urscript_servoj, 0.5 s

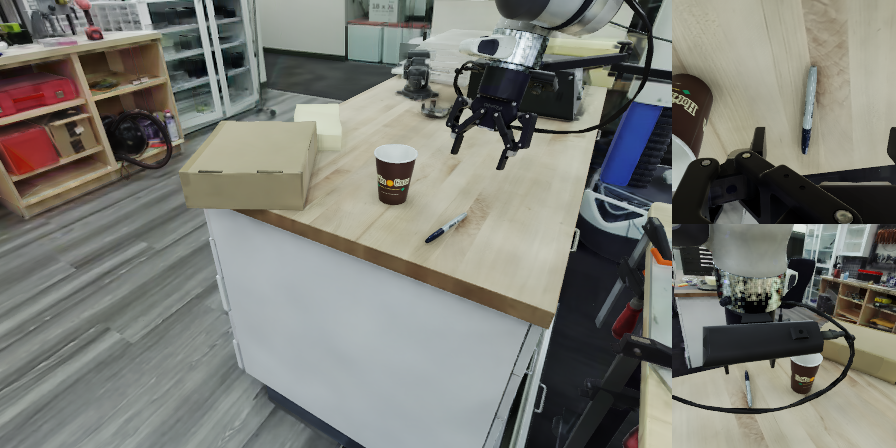R joints -25 3 11 -146 31 146 -119, 446 -66 120, 8 27 -96, -98 19 -3, 87. Camera 286 629 434, 47 -68 -56, -83 -56 -2
servoj([-0.4336, 0.0536, 0.1987, -2.5516, 0.5350, 2.5542, -2.0759])
rq_move(1)

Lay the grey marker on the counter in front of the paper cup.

servoj([-0.4172, 0.0520, 0.1773, -2.5413, 0.5063, 2.5213, -2.0377])
rq_move(0)
